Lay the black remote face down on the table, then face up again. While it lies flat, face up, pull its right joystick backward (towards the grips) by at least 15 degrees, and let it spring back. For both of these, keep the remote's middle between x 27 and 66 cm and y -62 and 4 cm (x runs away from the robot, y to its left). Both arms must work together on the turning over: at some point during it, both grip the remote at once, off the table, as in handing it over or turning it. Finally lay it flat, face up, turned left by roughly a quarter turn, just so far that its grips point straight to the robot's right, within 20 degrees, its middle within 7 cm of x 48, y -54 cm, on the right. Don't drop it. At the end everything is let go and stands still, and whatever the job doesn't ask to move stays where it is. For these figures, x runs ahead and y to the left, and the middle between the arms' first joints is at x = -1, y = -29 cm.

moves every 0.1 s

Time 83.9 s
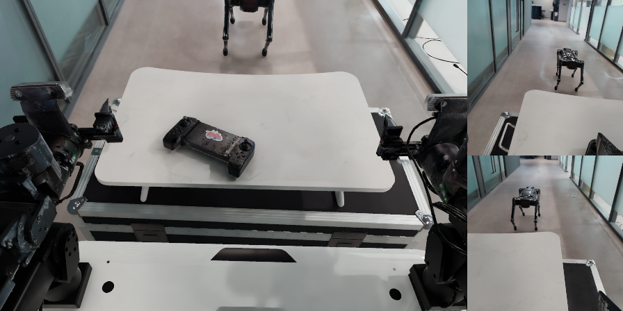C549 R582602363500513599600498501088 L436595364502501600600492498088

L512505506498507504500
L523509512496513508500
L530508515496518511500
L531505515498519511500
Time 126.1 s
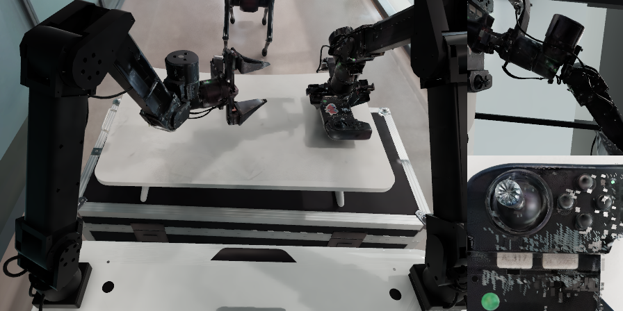C549 R570652426504595531600495501079 L520610399594502534499400509088

R500508502
R499507501
R499503502501499500514
R499502501500500500509
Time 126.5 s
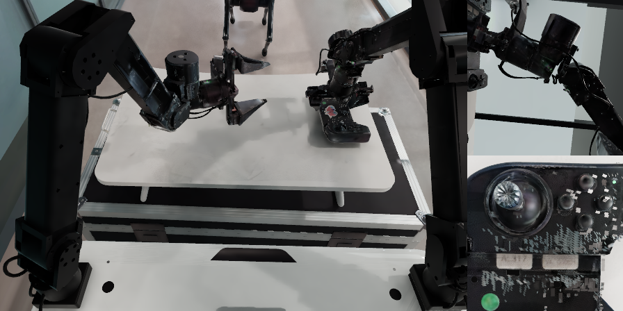C549 R570653426505595532600495501083 L520610399594502534499400509088

R500502500500500500507
R499503499
R499504498
R499504498
R499503498
R499503498
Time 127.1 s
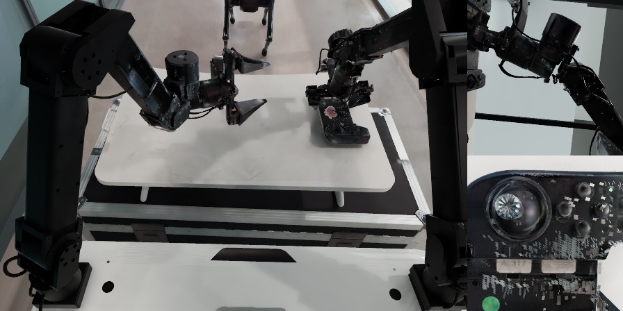C549 R570653427505594533600494501086 L520610399594502534499400509088

R499503498
R499502499
hold
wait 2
R500490499502500501500
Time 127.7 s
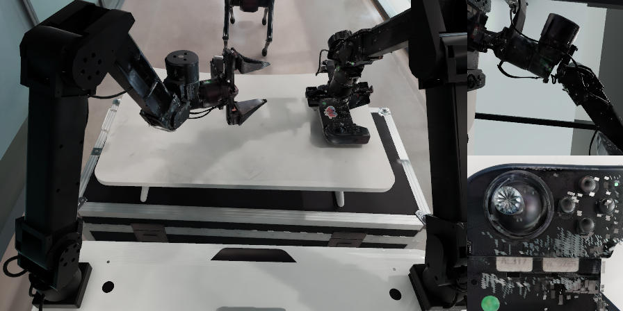C549 R570653426504595532600495501086 L520610399594502534499400509088

R499480498503500501500
R499471506506500501500
R499467513507501501500
R498477519507501501460
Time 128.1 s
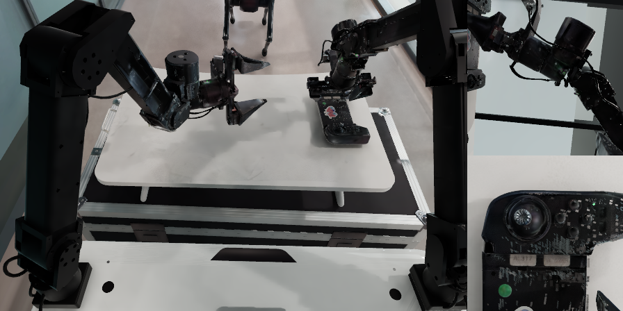C549 R569645429503592538600496501079 L520610399594502534499400509088

R499485521505501501460
R499491519504501501460
R500498509501501501476
R500501507500501500489
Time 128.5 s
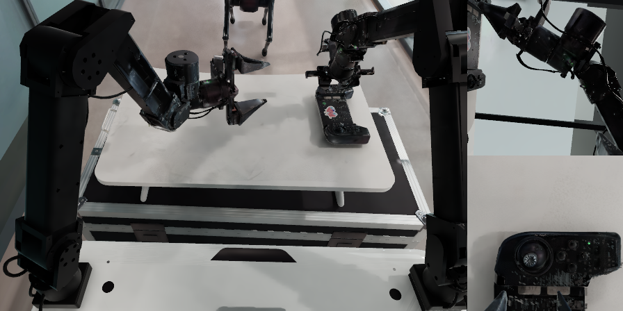C549 R569642435502590543600497501031 L520610399594502534499400509088

R500500509501501500500
R500500509
R500500508
R500500508501501500500
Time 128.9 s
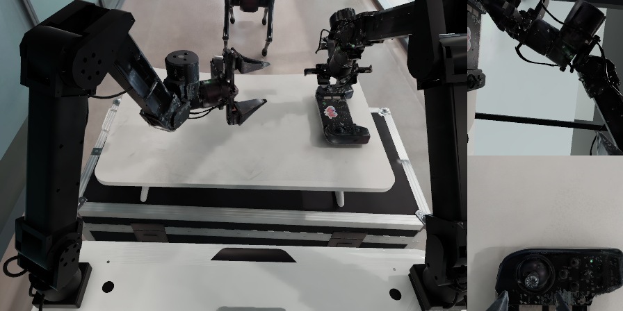C549 R568643438502590544600497500030 L520610399594502534499400509088

R501500508
R501499508501501500500
R500499505
R501499502
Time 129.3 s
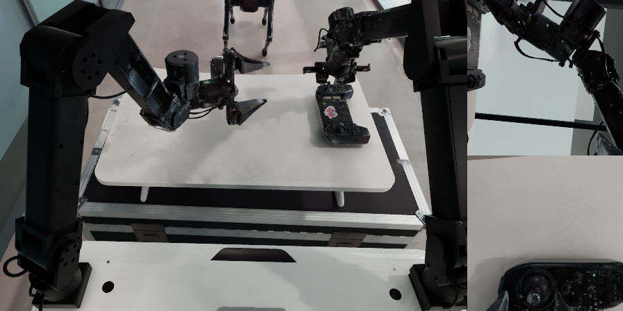C549 R568643441502590545600498500030 L520610399594502534499400509088

hold
hold
hold
hold
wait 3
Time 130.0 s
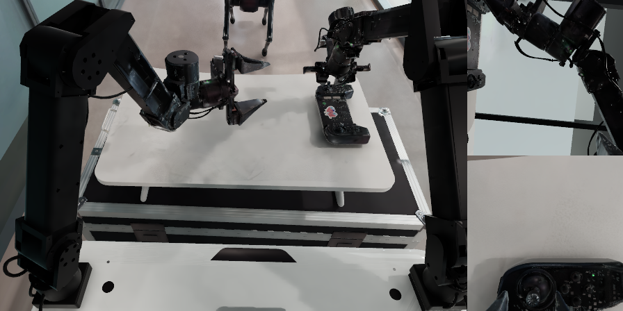C549 R568643441502590544600498500030 L520610399594502534499400509088

R501500500500500500487
R501500500500500500487
R501500500500500500476
R500500500500499500481
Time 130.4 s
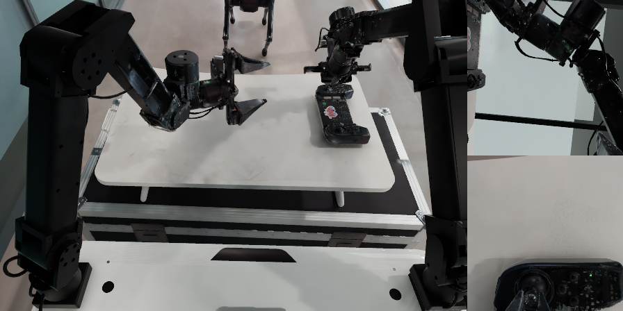C549 R569643441502590544600498499008 L520610399594502534499400509088

R500500500500499500492
R500500500500499500492
R500500500500500500492
R501501500501500508492
R502503500501499516492
R503503501500499522492
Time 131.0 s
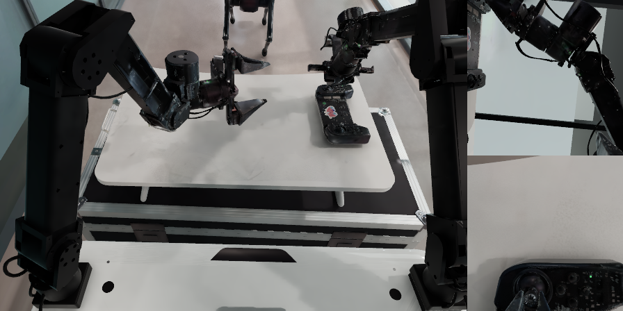C549 R569643441491589545599510500008 L520610399594502534499400509088

R503503500500500522492
R502503499500500521492
R501503499500500519492
R500503499499500512492
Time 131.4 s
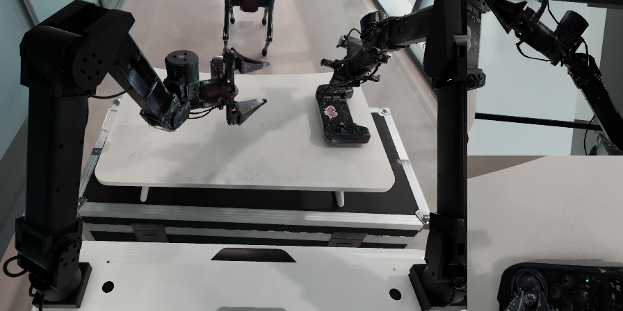C549 R571643441469584545594535500008 L520610399594502534499400509088

R499502500499501505492
R499502499
R499502499
R499502499
R499503499
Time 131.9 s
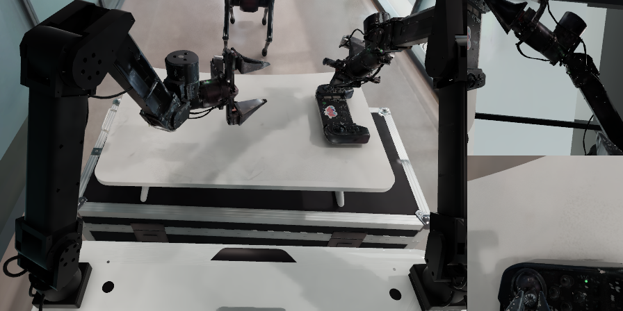C549 R571644441467583545593537499008 L520610399594502534499400509088

R499502499
R499502499
R499502499
R499502499
R499502499
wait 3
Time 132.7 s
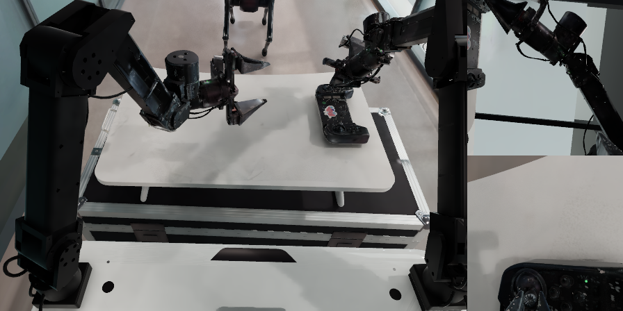C549 R571644441468583546593537498008 L520610399594502534499400509088

R498498499500499500540
R497495499500499500540
R496485498500500497540
R501476497500501493540
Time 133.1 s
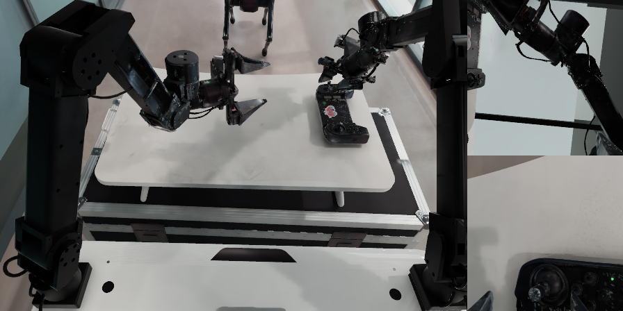C549 R568643440468584544593536500058 L520610399594502534499400509088

R505465490500502488536
R502453486502501486520
R501450479503499485506
R500454473502499486500
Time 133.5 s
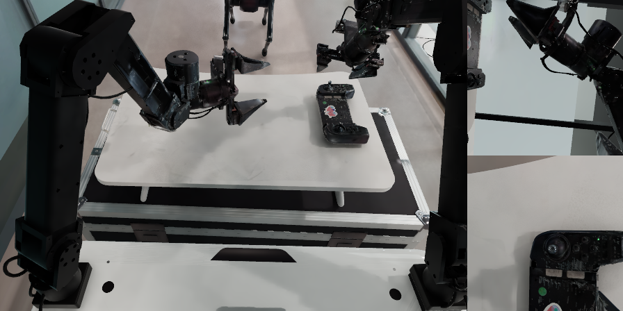C549 R567628433483588544598519499086 L520610399594502534499400509088

R503472483501500491500
R505485495501500496500
R504494500
R504494501
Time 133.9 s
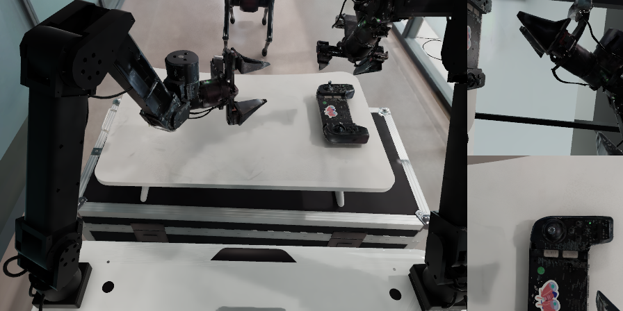C549 R567624430488589543599514499086 L520610399594502534499400509088

R504493502
R503493502
R502494502
R501494502
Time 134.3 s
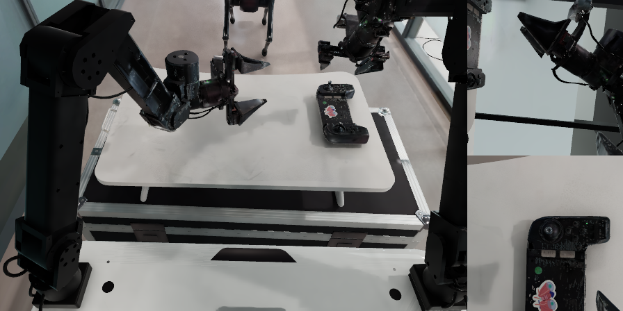C549 R568624430488589543599514500086 L520610399594502534499400509088

R501495502
R500497501
hold
hold
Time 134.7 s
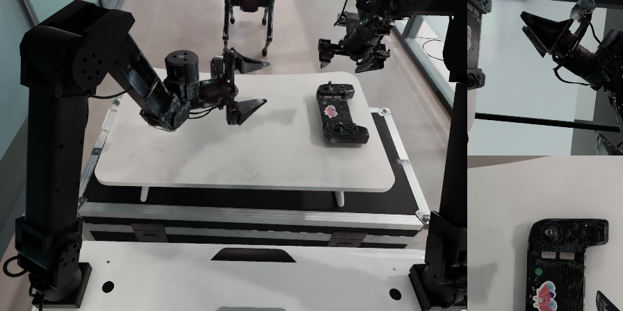C549 R568623430488589544599514500086 L520610399594502534499400509088

hold
hold
hold
hold
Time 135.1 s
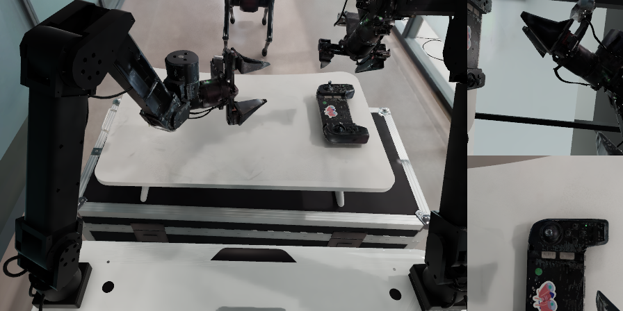C549 R568623430488589544599514500086 L520610399594502534499400509088

hold
hold
hold
hold
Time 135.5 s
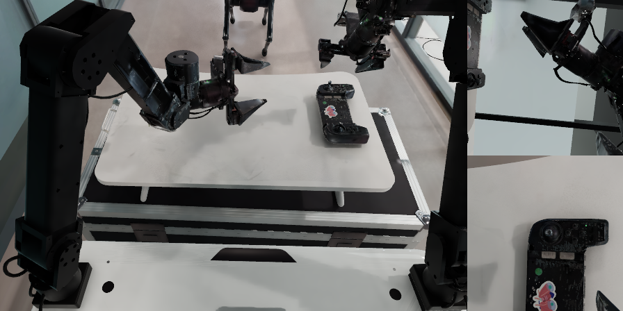C549 R568623430488589544599514500086 L520610399594502534499400509088

hold
hold
hold
hold
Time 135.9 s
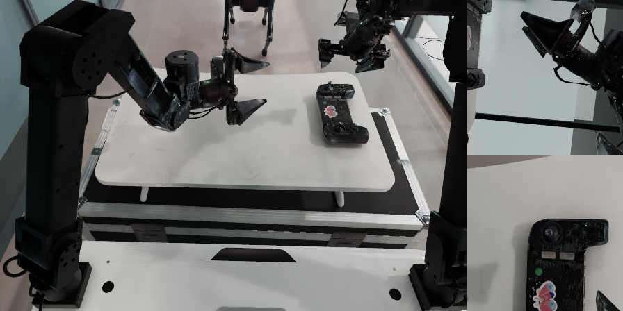C549 R568623430488589544599514500086 L520610399594502534499400509088

done
